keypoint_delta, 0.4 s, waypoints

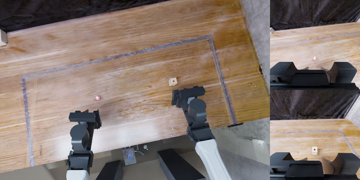R 205 847 119, -16 50 85, 98 2 17, 54. L -193 847 24, 0 53 85, 100 0 -1, 45. Camera 959, 0 99 15, 100 0 0

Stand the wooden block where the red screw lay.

R502498487503506497503506496 L500500500
